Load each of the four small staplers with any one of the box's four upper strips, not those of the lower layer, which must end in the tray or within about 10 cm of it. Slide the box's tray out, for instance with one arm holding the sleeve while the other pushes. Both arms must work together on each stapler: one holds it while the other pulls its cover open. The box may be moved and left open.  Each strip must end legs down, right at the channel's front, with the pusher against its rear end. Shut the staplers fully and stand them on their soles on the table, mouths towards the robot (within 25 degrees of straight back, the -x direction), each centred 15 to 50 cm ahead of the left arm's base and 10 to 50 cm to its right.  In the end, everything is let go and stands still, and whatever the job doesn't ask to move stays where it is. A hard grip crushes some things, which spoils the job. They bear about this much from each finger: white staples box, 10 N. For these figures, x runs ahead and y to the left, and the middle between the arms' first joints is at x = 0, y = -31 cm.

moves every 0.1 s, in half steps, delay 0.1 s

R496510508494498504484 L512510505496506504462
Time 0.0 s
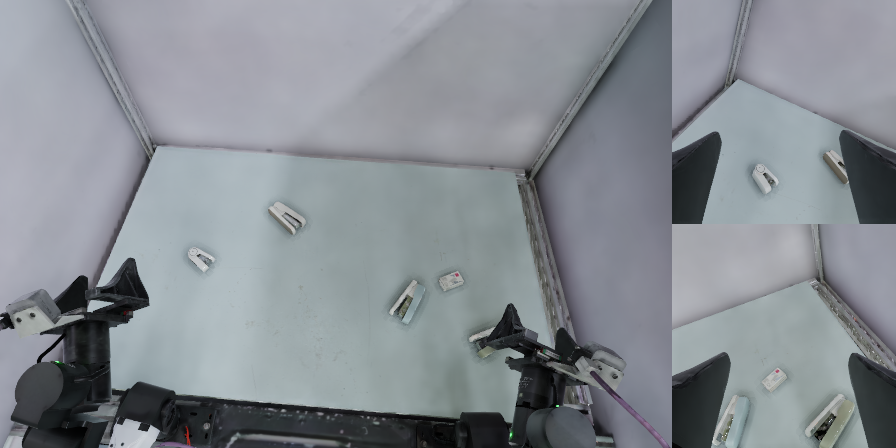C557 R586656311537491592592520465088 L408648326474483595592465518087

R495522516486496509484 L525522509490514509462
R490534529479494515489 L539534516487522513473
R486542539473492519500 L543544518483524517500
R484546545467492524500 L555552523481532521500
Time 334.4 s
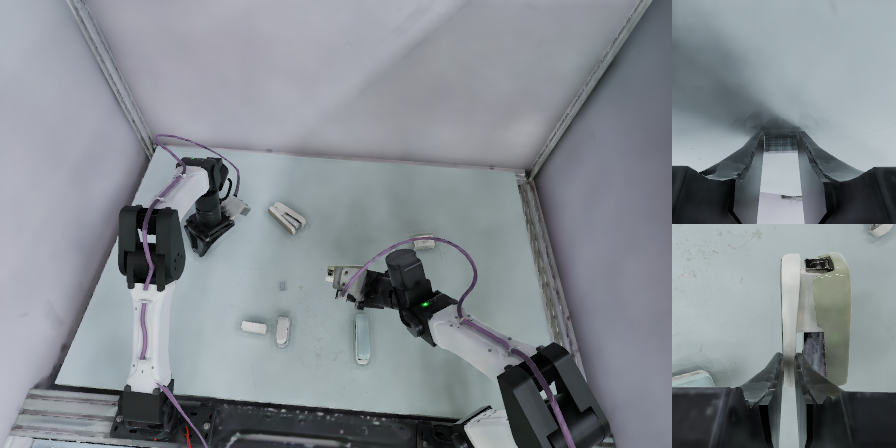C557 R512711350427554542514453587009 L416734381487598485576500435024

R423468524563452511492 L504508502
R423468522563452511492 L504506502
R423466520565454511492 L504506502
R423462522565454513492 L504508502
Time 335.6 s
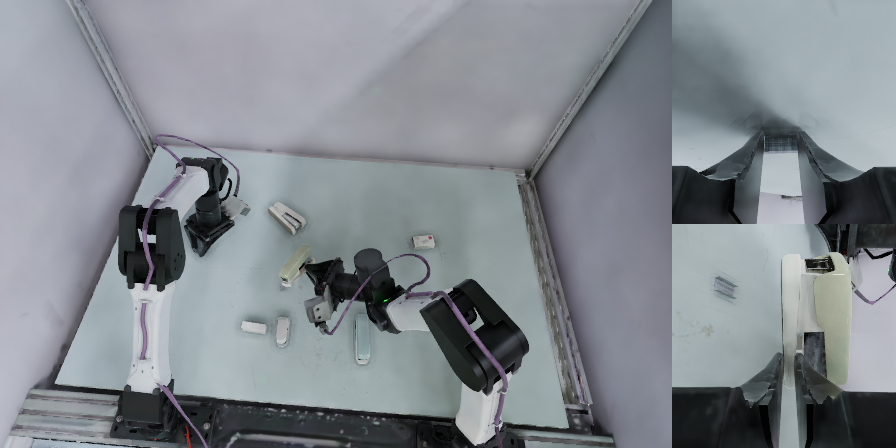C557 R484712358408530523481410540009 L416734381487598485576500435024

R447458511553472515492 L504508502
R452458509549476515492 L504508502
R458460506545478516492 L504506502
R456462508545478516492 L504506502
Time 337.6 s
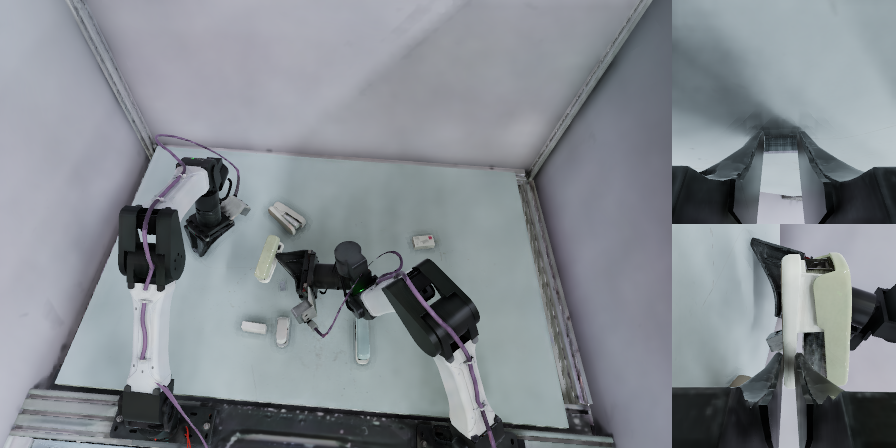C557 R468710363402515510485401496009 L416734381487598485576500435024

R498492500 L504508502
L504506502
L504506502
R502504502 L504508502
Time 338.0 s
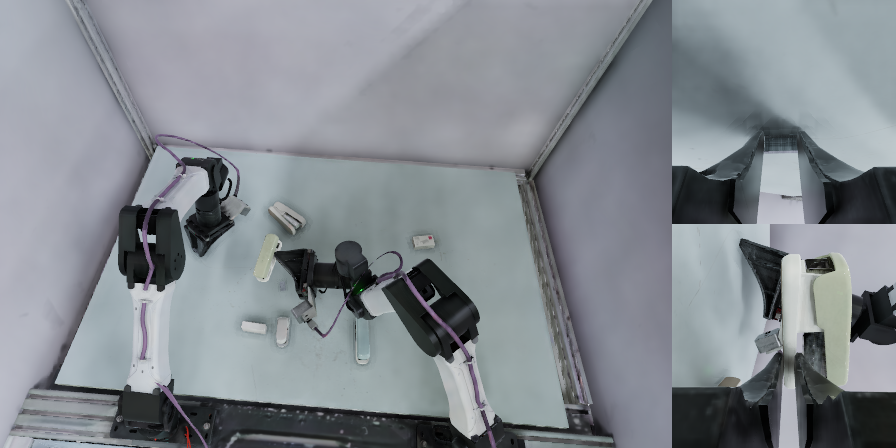C557 R468708363401513509486401493009 L416734381487598485576500435024

R502504502 L504506502
R502504502 L504508502
R502504502 L504508502
R502504502 L504506502
R502504502 L504508502
R502504502 L504506502
R502504502 L504508502
R496504502502498500492 L504508502
R490502505508496502492 L504508502
R484502507512494503492 L504508502
R484502505512494503492 L504508502
R488498499510494503492 L504506502
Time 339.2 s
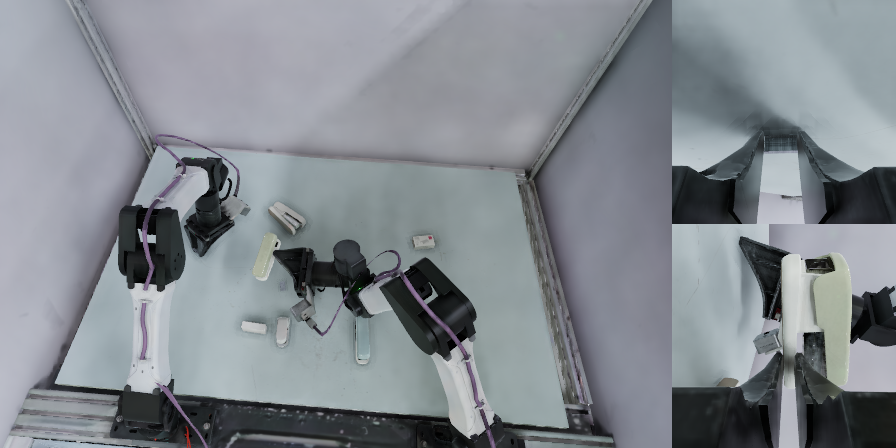C557 R467709364401513509486401490009 L416734381487598485576500435024

R492492494508496504492 L504506502
R494486494508496504492 L504506502
R494486494506496504492 L504506502
R496488494506496504492 L504508502
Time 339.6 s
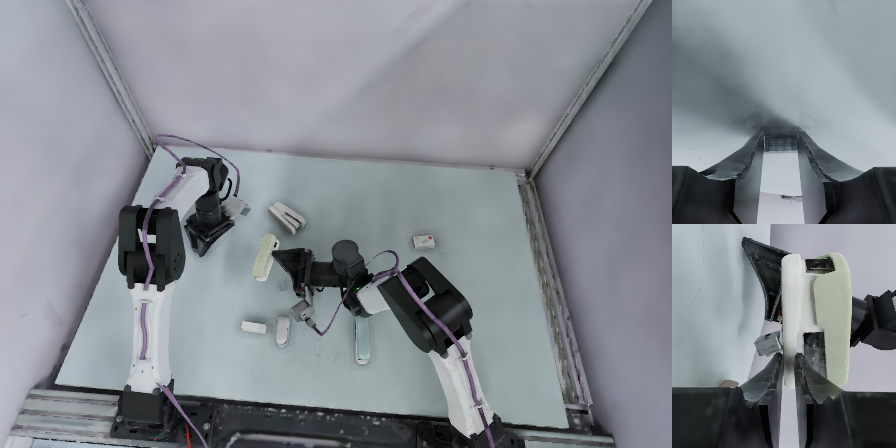C557 R466710364401513508486402489009 L416734381487598485576500435024

R496488496504496504492 L504506502
R496488496504496504492 L504506502
R496492496 L504506502
R498496498 L504508502
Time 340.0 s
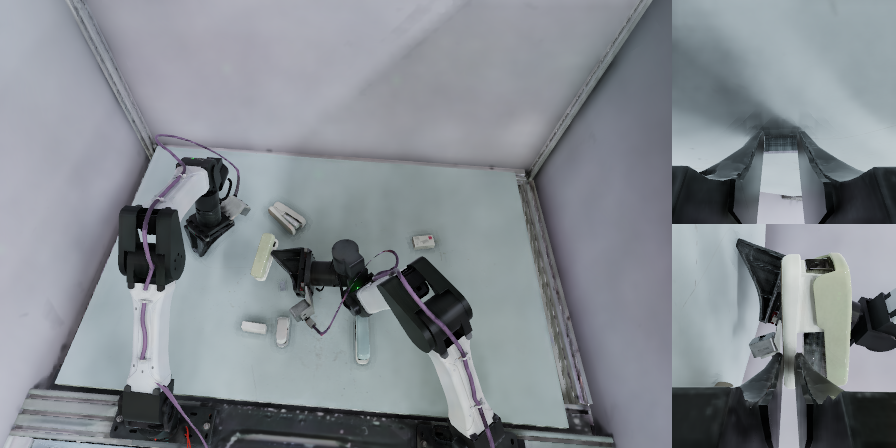C557 R466708364401511507488402487009 L416734381487598485576500435024

L504508502
L504506502
R500504500 L504506502
R502504502 L504508502
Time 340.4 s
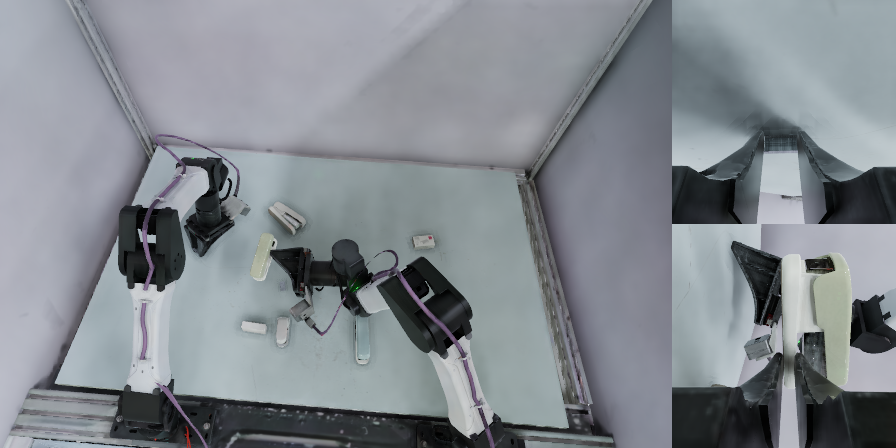C557 R465708364401511506489402486009 L416734381487598485576500435024

R502504502 L504506502
L504506502
L504508502
L504508502
L504508502
L504506502
L502504500
L502502500
hold
L502502500
L502502500502500496527
L504502500502500496527
L504504500502500496525
L500500500500500500500
L500500500
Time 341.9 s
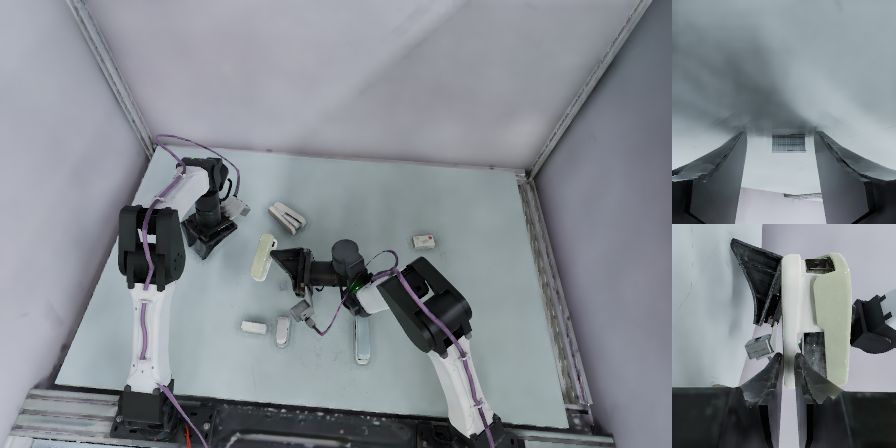C557 R465708364401511506488402486009 L415734381485598485575501434049

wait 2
L504494496500496496500
L508488494498494492500
L506476492498494492500
L505464490496494494500
L506448492498496496500
L504434496
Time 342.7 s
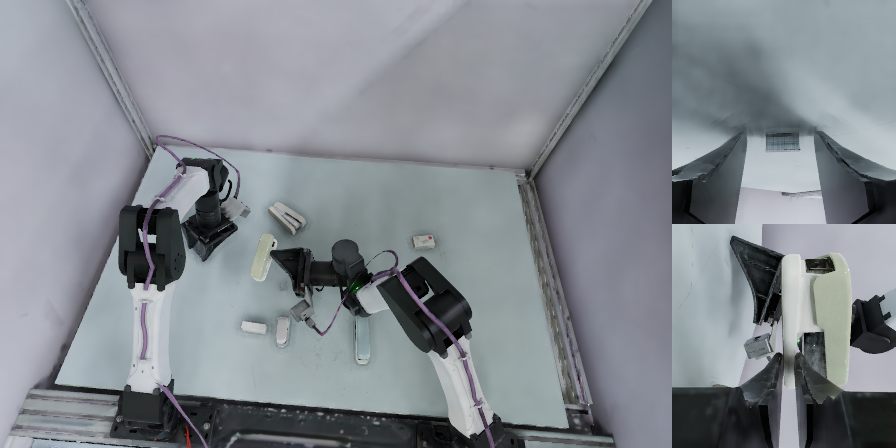C557 R465708364401511506488402486009 L416734379486597482575498434049

L504422506506494498500
L505412514512492497500
L521400515522484499500
L535392512528478498500
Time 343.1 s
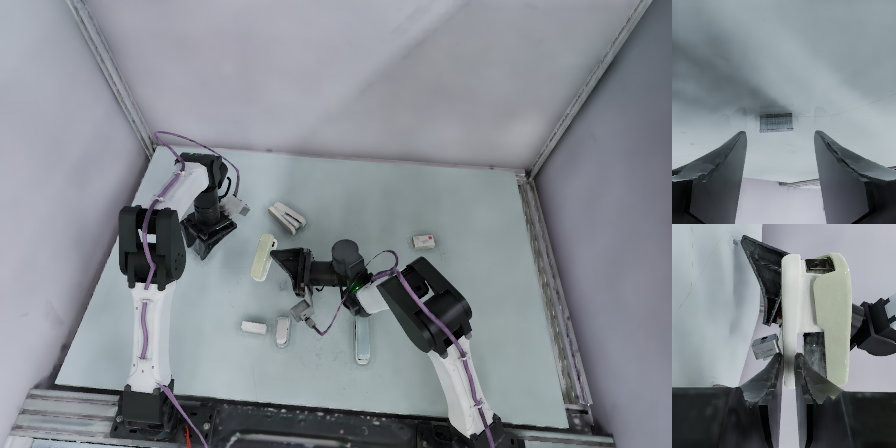C557 R465708364401511506488402486009 L416730378487597480576496435049

L559372509538472498500
L581348510550468495500
L569360508546474496500
L580360502549472489500
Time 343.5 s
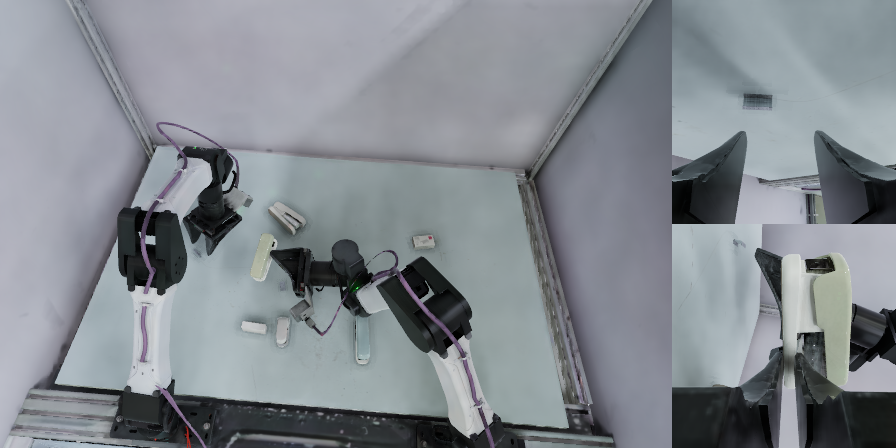C557 R465708364401511506488402486009 L423722378488598487582502442049

L588368499553468487500
L608370490555466481500
L586384499549474483500
L596378501553476479500
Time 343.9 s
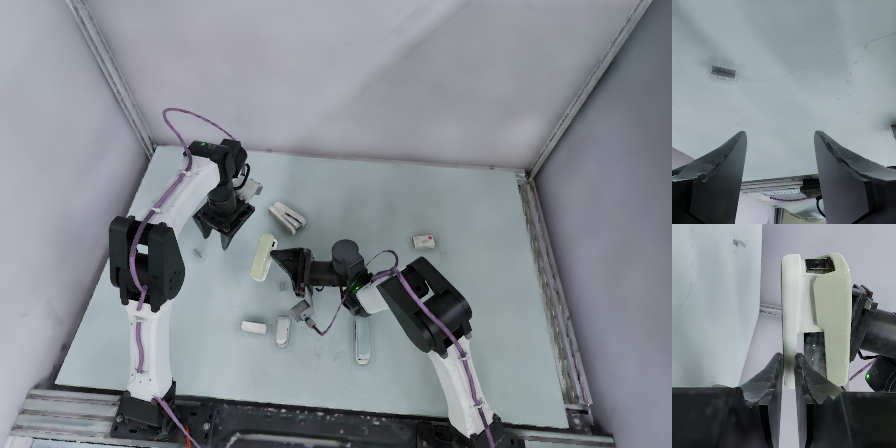C557 R465708364401511506488402486009 L435710375490600500587508452049

L586390501549474475500
L586398495547472473500
L588396495547476471500
L566408502541480476500
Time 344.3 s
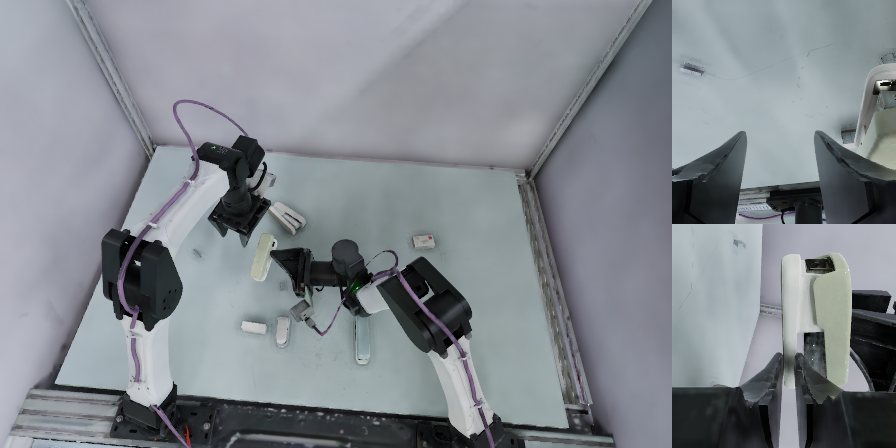C557 R465708364401511506488402486009 L447702372496599513591509460049

L558416507539482474500
L550426507537482474500
L550432505535484474500
L556428507535486474500
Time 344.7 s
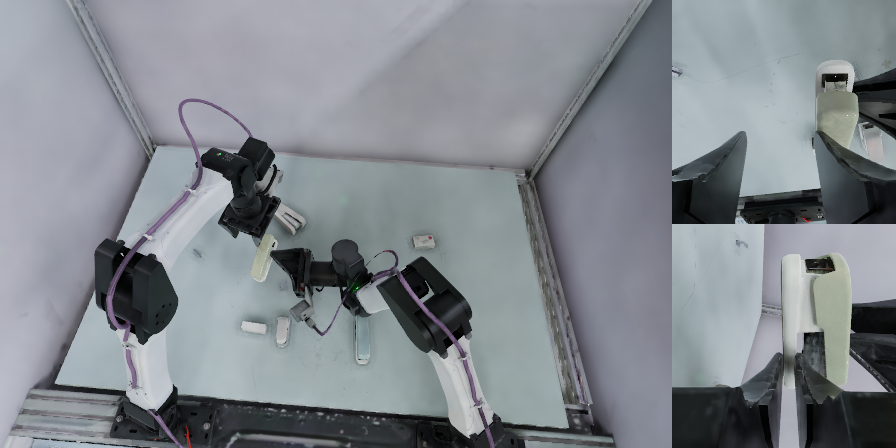C557 R465709364401511506488402487009 L454699370500598521594507467049

R500496500 L557426509535490474500
R500496500 L541428514531490476500
R500496500 L527436515529492480500
R498496500 L523438515527492483500
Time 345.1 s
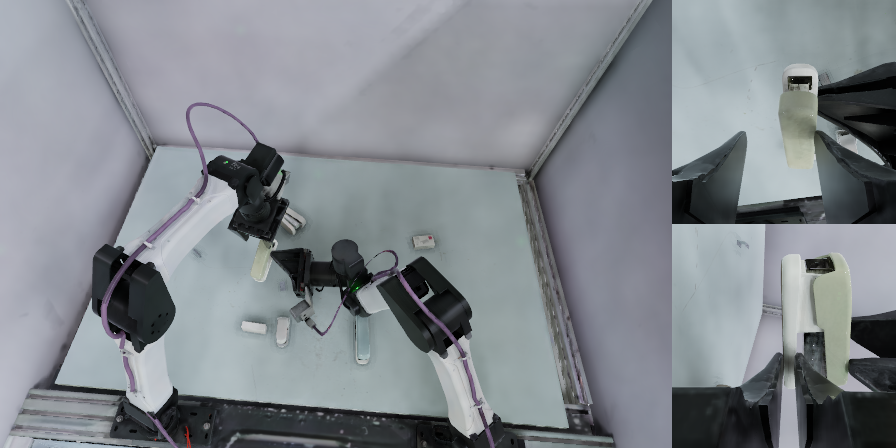C557 R465709364401512506488402487009 L460698369504597526595504470049

R500496500 L523444513525494483500
L525446511525494483500
L525446513527496483500
L523440513527496483500
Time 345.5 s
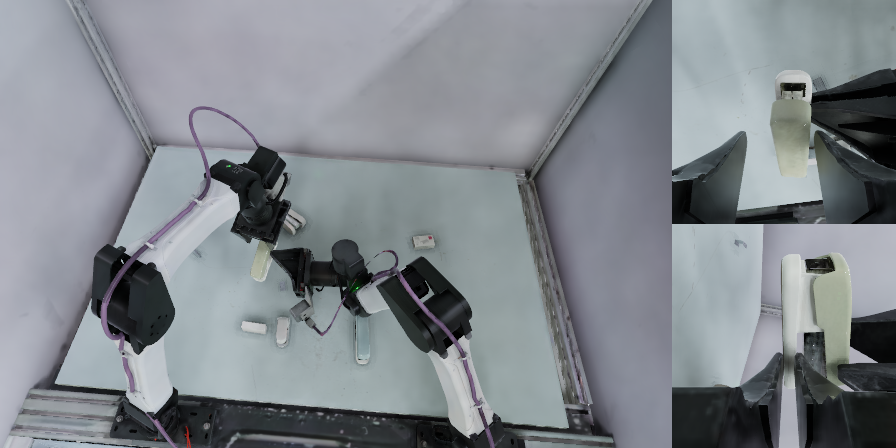C557 R465708364401511506488402486009 L462700369505596526596503471049

L521432515527496483500
L517428519525496485500
L515428517525496485500
L515430515523496485500
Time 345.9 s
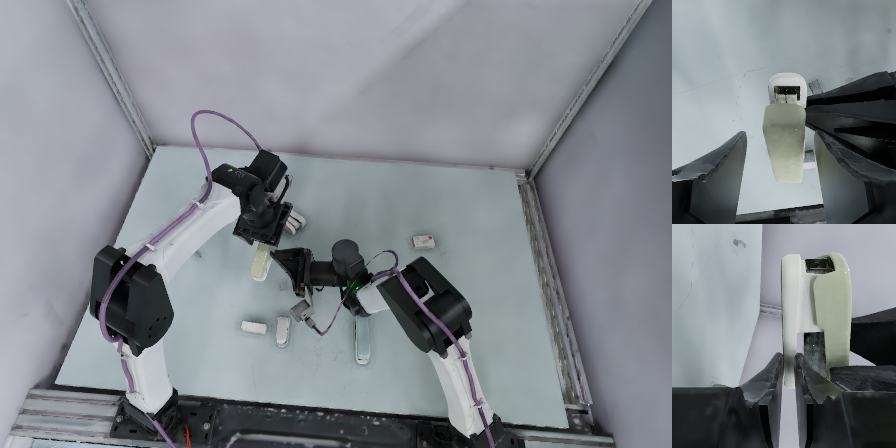C557 R465708364401511506488402486009 L463701368506596527596502471049

L513430515523496485500
L513434515523498487500
L511444513517498489500
L509464510512500493500
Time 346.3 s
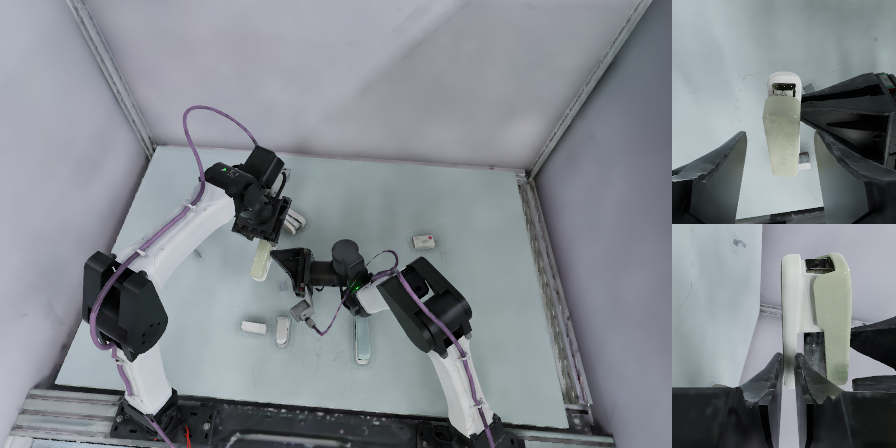C557 R465708364401511506488402486009 L464696369510594534596500473049

L504486508
L502500504
hold
hold
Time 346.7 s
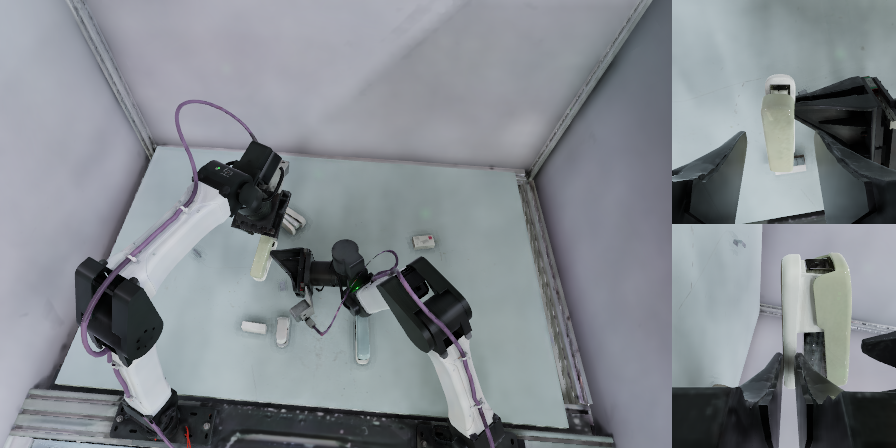C557 R465708364401511506488402486009 L464692370512592538596499473049

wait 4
L500504500
L500504500
L500504500
L502518508500500496500
L507530516501500490500
L503536516499500490500
L496542508496498494500
L490542507
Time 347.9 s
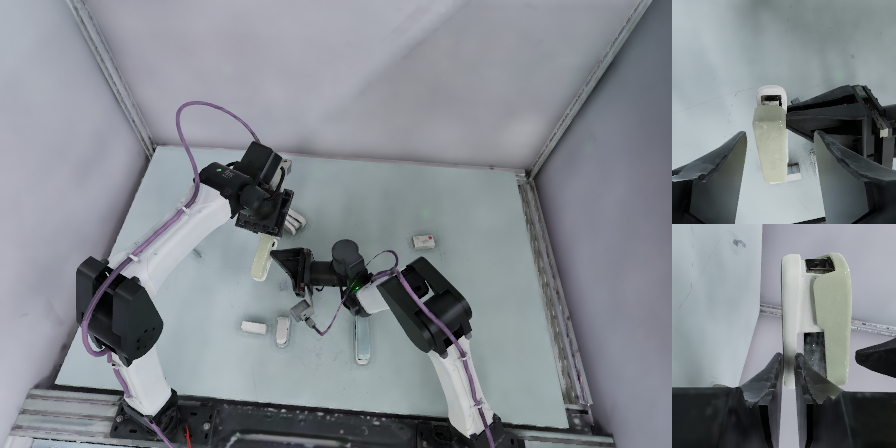C557 R465708364401511506488402486009 L467693372516591539596495472049

L486546509
L484552505494496502500
L482550501492496504500
L482542499492496504500
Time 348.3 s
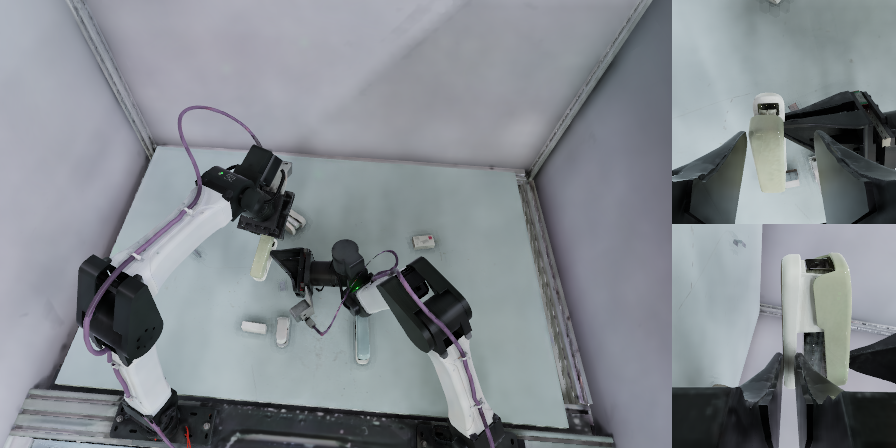C557 R465708364401511506488402486009 L467696372517590539596494472049

L482534499492496504500
L482530499494496504500
L482530499494496504500
L482530499494496504495
L482530497492496504495
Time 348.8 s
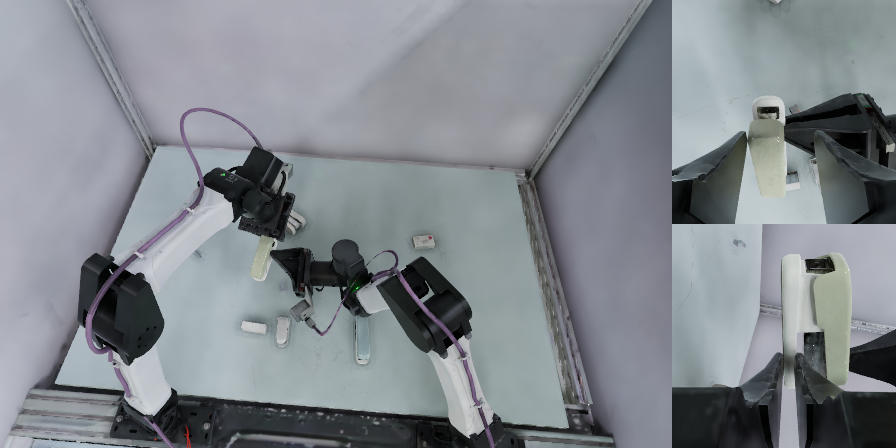C557 R465708364401511506488402486009 L467697373517591539596494472049

L484526497494496504492
L488518499496498502492
L494506498498500500492
L498498502500500500492
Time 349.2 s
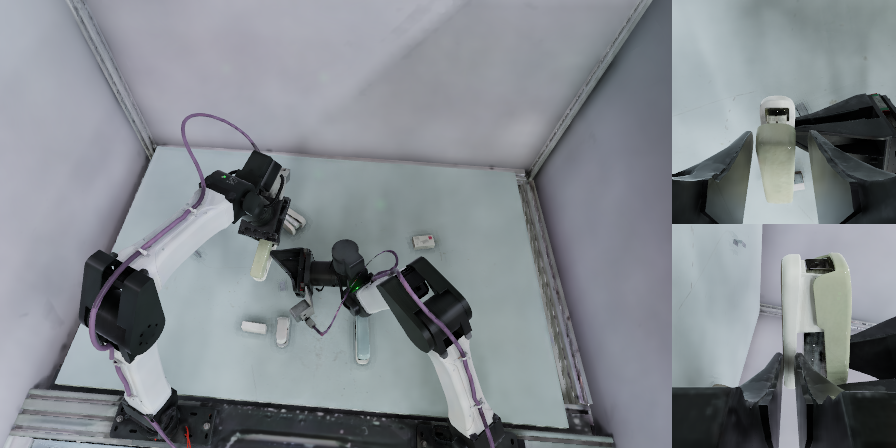C557 R465708364401511506488402486009 L465701372515592536596495473038

L500496502502500500492
L502496502502500500492
L502496502502500500492
L502496502502500500492
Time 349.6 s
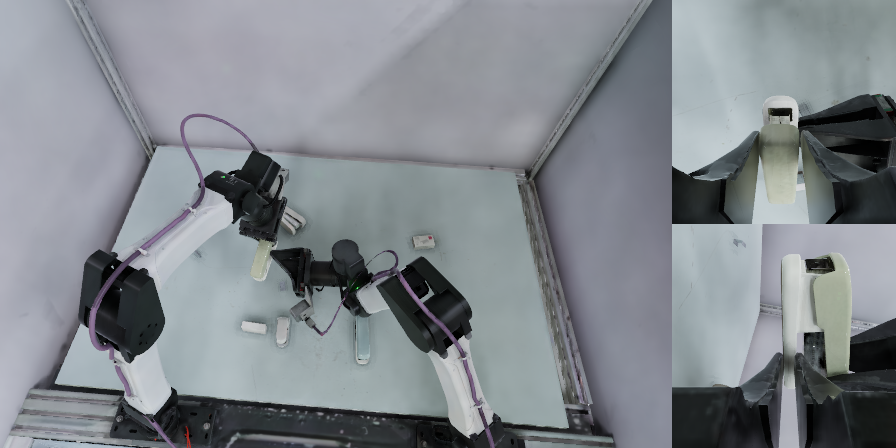C557 R465708364401511507488402486009 L465701372514592536596495474029

L504496500500502498492
L504496500500500498495
L504496500500500500495
L500488492498500500506
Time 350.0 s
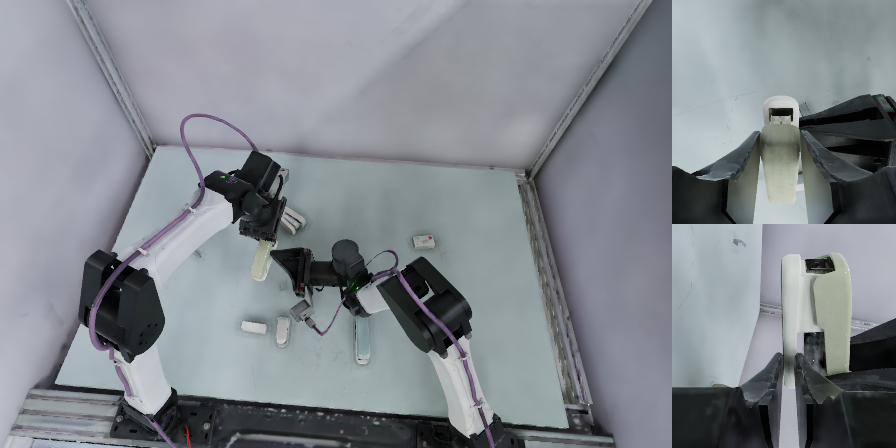C557 R465708364401511507488402486009 L465701372514592536596495474028

L495478482
L493468476496500502500
L490460470
L486448459
L483440449
R500506500 L478430435
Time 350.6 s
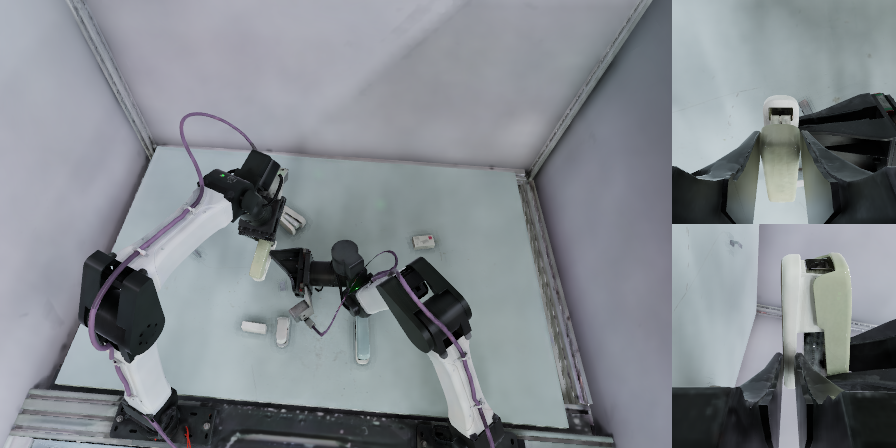C557 R465707363401510506489402484009 L464700371514593535597496474028

R500508500 L476422425
R502508502 L476428417500500498500
R502508502 L475442411
R502508502 L477464409498502500500
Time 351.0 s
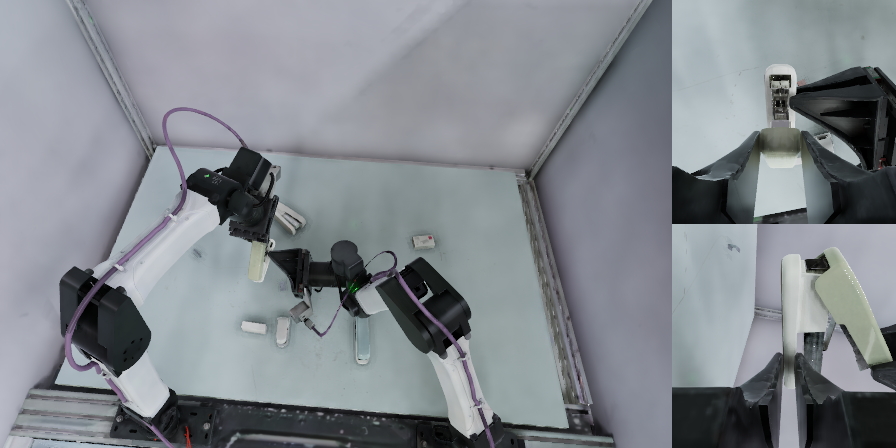C557 R464707362401510505490402484009 L462691365515592537597494475028

R502508502 L477478407
R502506502 L479492407
L481500409494502504500
R502498504 L486504427494504504500
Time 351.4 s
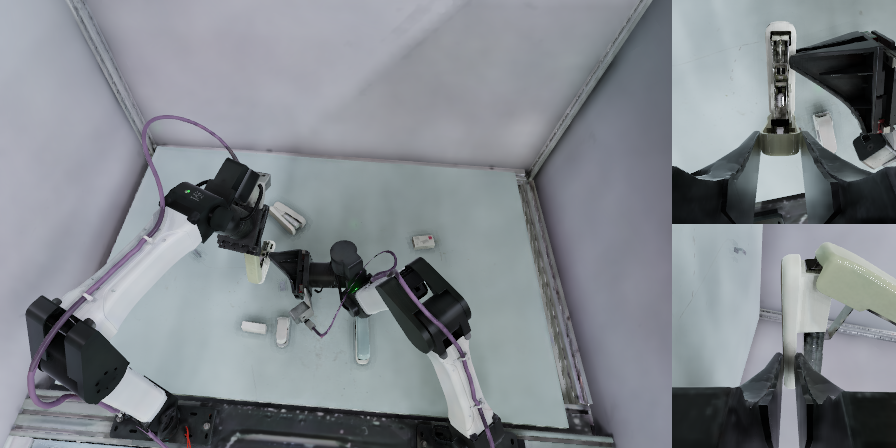C557 R464709362401511505488402486009 L459688357516590540597494476028

R500494504 L488510433492504504500
R500492506 L491514440492504502500
R500492506 L491516440492504502500
R500490506 L493516444490504505500
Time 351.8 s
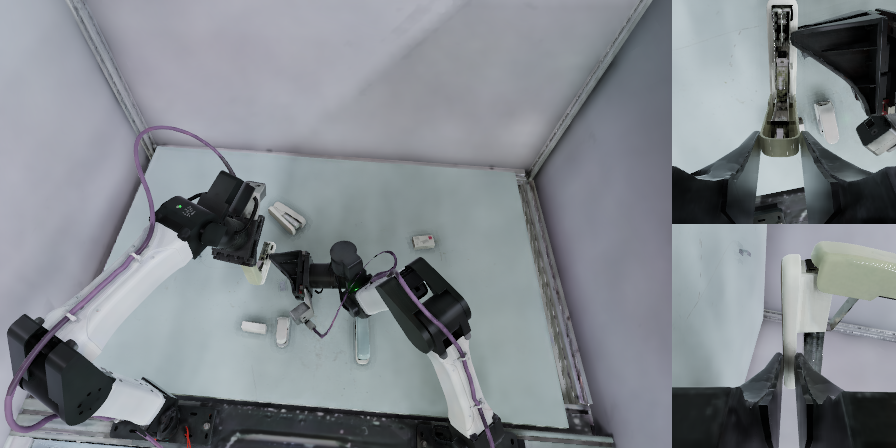C557 R465709362401512504487402487009 L457688351516590541597494476028

R500488506 L493516446488506505500
R500488506 L493520448488506505500
R500488504 L493522446488506505500
R498488504 L493524444486506505500
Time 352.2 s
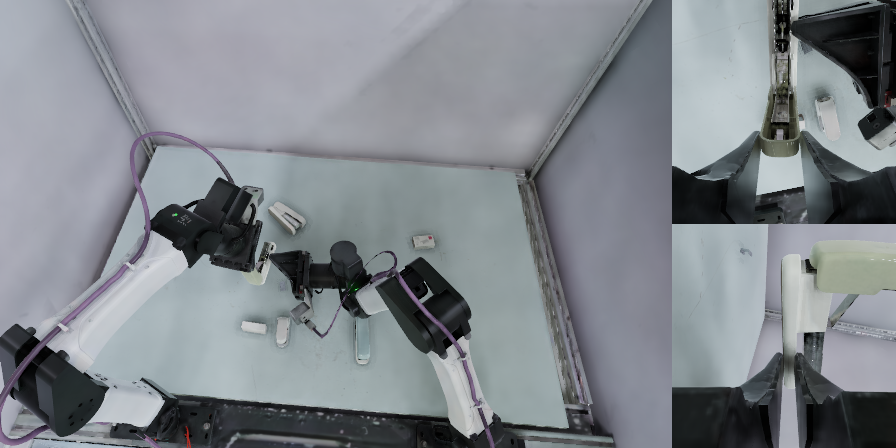C557 R465710362401512505487402488009 L457688349516589543597494476028

R498488504 L493526444484506505500
R498488504 L493526448484506505500
R498488502 L495526452484506505500
R498488500 L498524456484504505500
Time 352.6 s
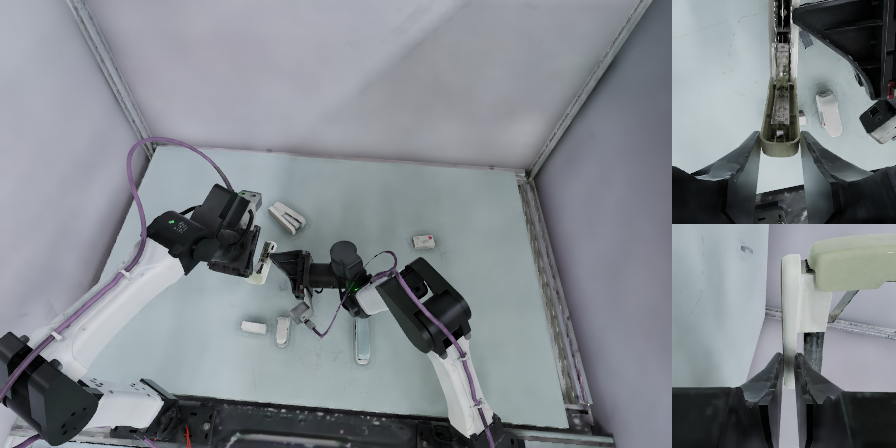C557 R465710363401513506487402488009 L456689347516589543597494476028

R498488500 L498522458484504505500
R496488498 L498520460486504505500
R496490496 L496520460486504505500
R494490494 L496520462486504505500
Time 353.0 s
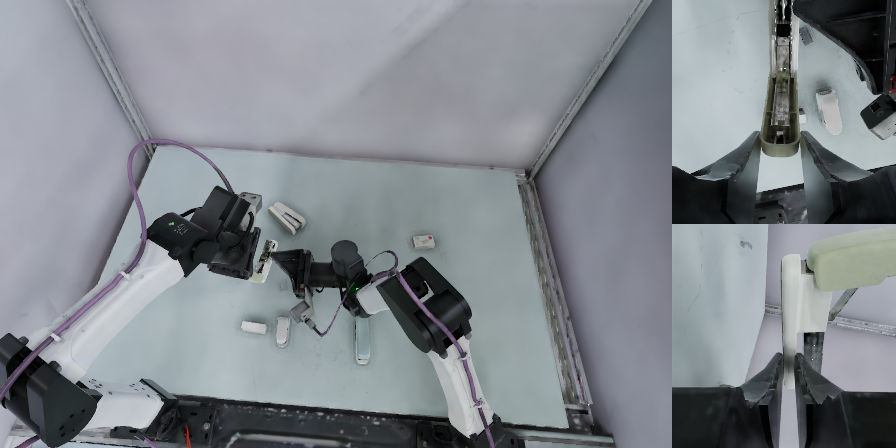C557 R465710363401512507487402487009 L456689346516589542597494475028

R494490494 L498516470486504505500
R496492496 L501510482490504503500
R496494496 L504504496
R498498498 L504502504
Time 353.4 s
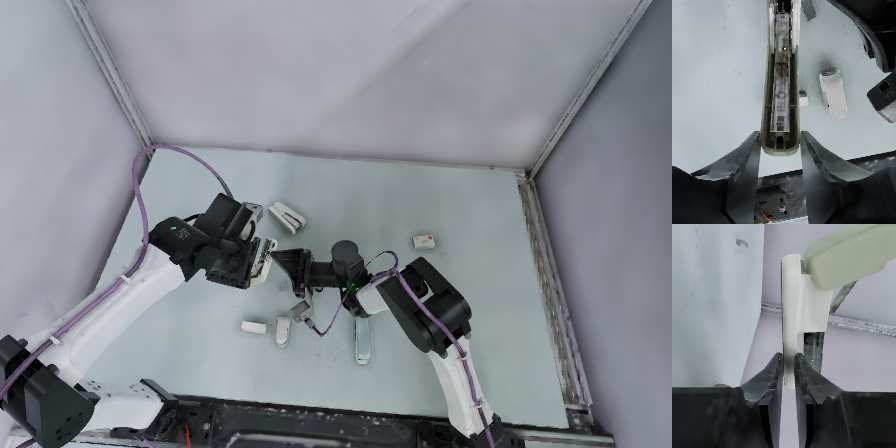C557 R465709363401511507488402486009 L455691341514592536597496475028

R498500498 L504500508
L505498512
L505496514
L505496514506500498500
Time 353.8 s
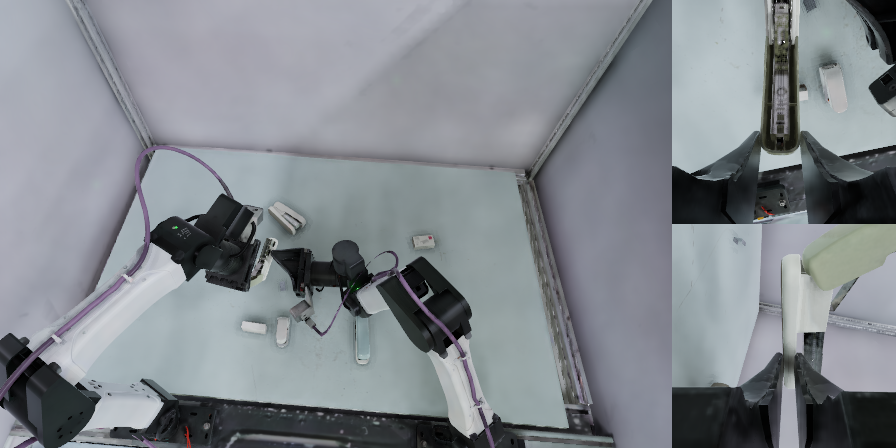C557 R466708364401511507488402485009 L455692340514593534596495474028

L505494514506500498500
L505494514506500498500
R498500496 L505494514506500498500
R496502496 L505494512506500498500
R496502496 L505494512506498498500
R496500496 L505494512506500498516
R498502496 L505494510506498498516
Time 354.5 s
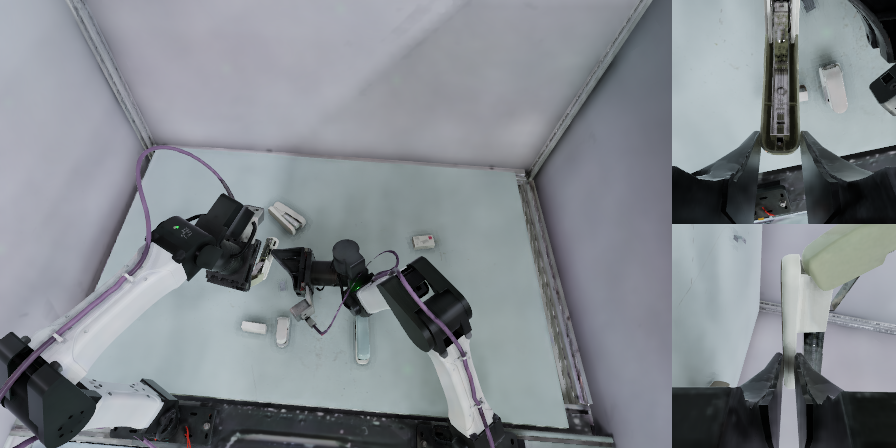C557 R466708364401511507488402486009 L455692340514593534596495473029

R498502496 L503494510504498498513
R502510492 L494496500
R504512494 L490498495
R504512496 L490498495
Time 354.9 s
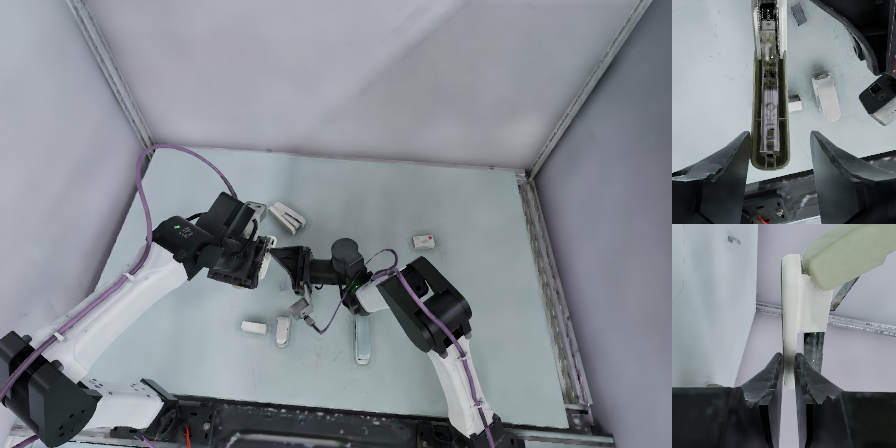C557 R465707364401510507489402485009 L457692342517592536596493473043

R506512496 L490498495
R506512496 L487494487
R504510496 L485490479496500506500
R504508498 L485480475496500504500
R502504500 L483472475
L487458477500502500506
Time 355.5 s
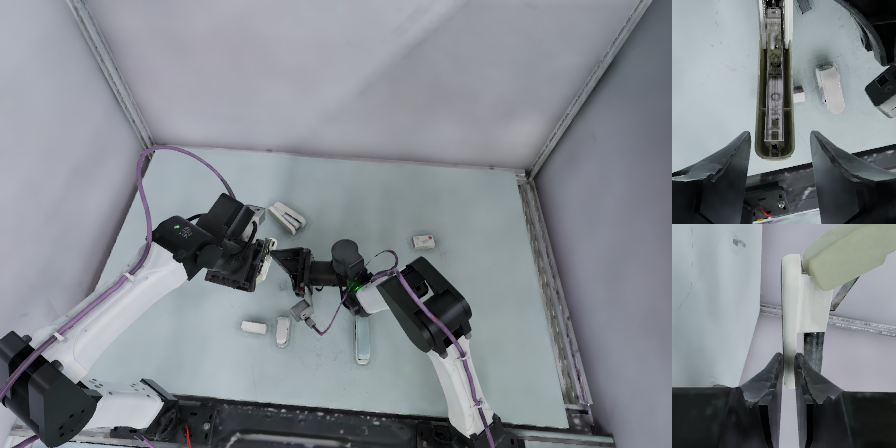C557 R465708364401511506488402486009 L456692340515593533596494473043

L489450475502504496506
L491440486505506486505
L490436497509506477500
L475436519514502469500
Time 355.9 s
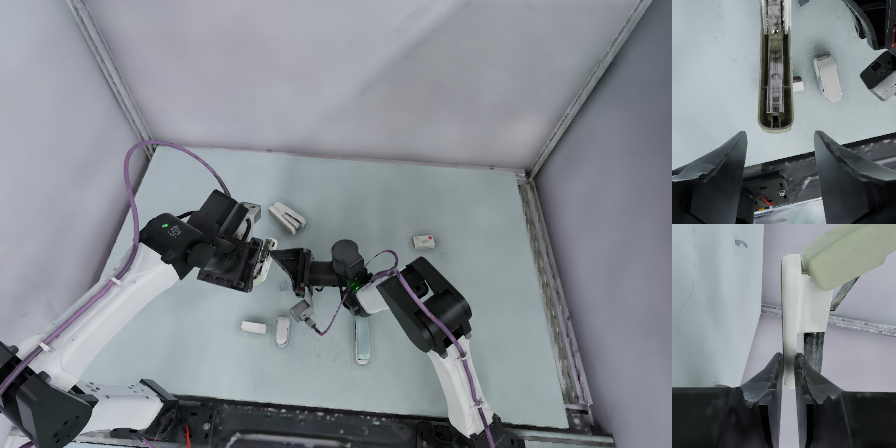C557 R465709364401511506488402487009 L455686338517592534596492472049

L458438540520494465500
L460450542520494469500
L465464554530500466500
L469480562538506464500
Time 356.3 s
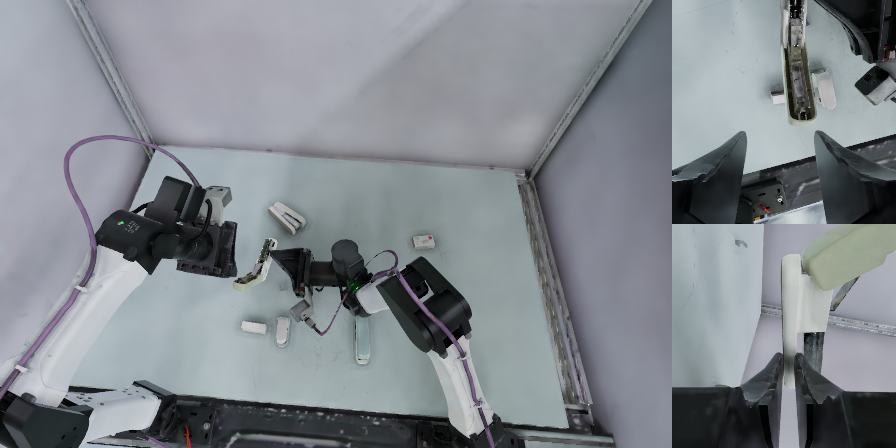C557 R465709364401511506488402487009 L448679343527587542596481478049

L462502570548510465500
L458514574554512467500
L481504561547516475500
L481504563551518481500
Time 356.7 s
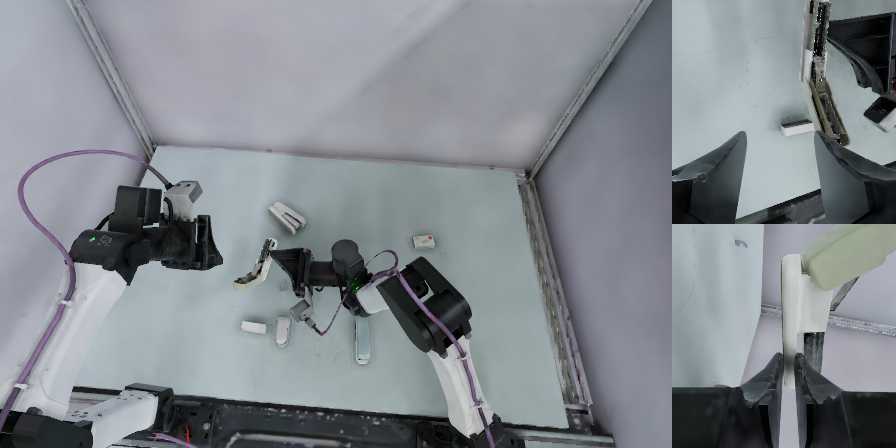C557 R465709364401511506488402486009 L439683351537575555593471477049

L477506565555518485500
L475512553547514487500
L467516554552516491500
L469510560560520495500
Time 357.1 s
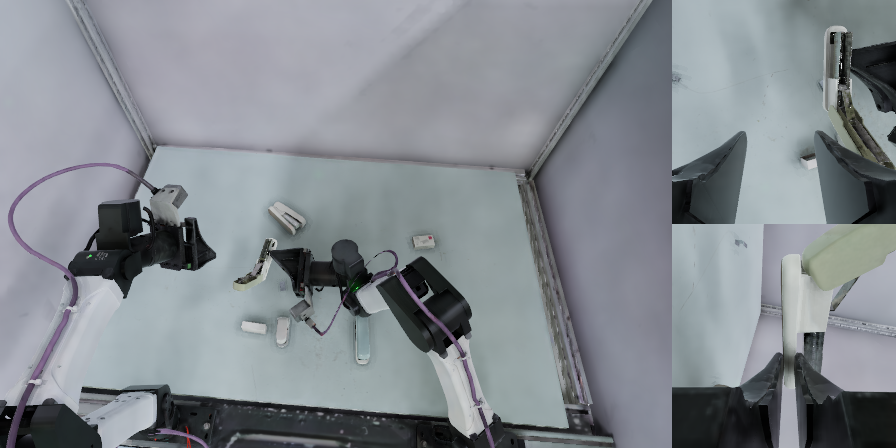C557 R465709364401511506488402486009 L434688357543563565590469470049

L461520562564522499500
L459524560564524501500
L463524558564526505500
L465524554562526507500
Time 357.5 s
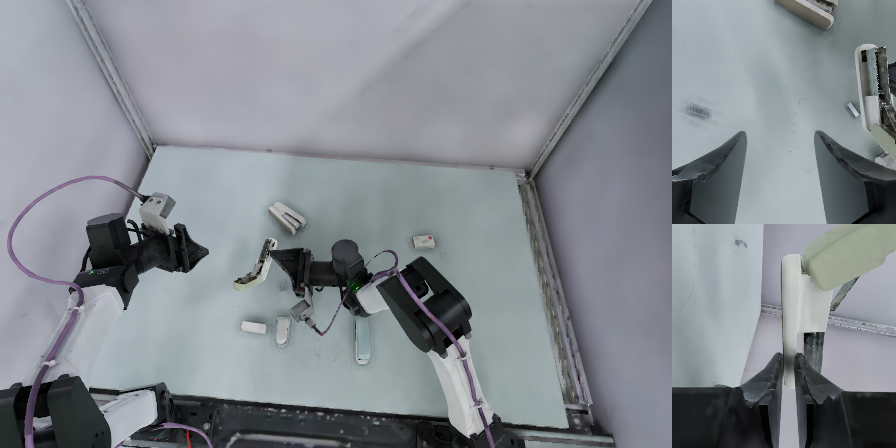C557 R465709364401511506488402486009 L427696364547547574588474460049

L466524546559524511500
L466522542557524513500
L466526536555524513500
L466532530551524513500
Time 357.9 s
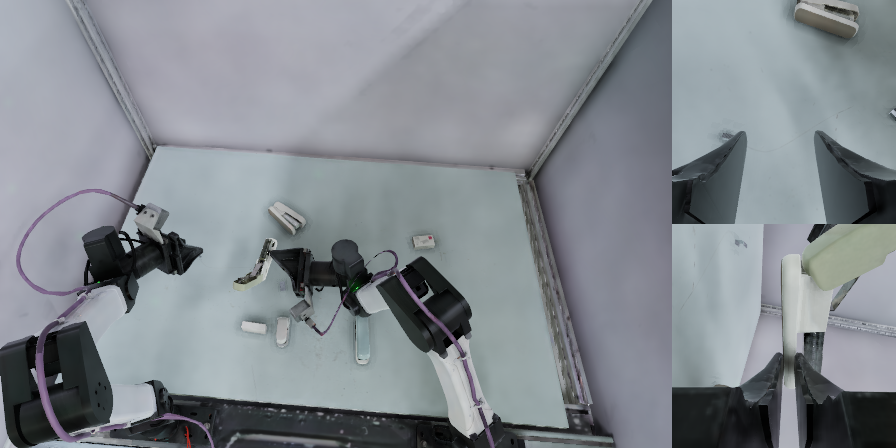C557 R465709364401511506488402486009 L421705371552534578585484450049

L467542526545522512500
L471544522541522512500
L481526515535518510500
L486524509528516508500
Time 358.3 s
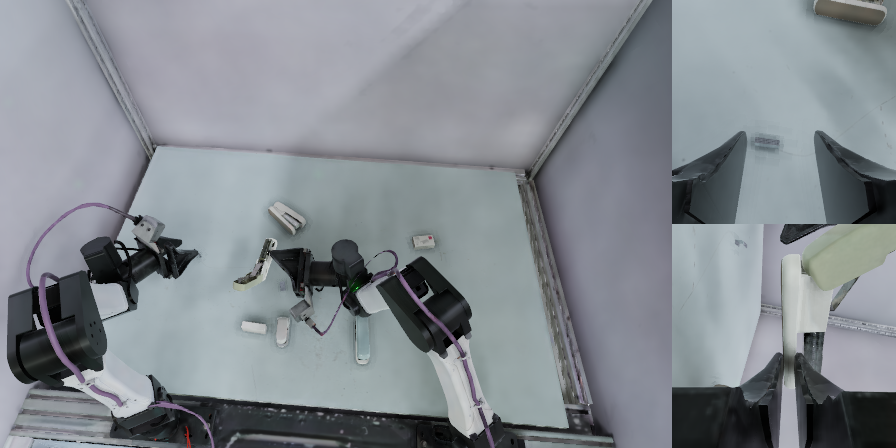C557 R465709364401511506488402486009 L415715375556525579582493444049

L490516507526514509500
L490522505520512507500
L488524503516510505500
L490510503516508505500
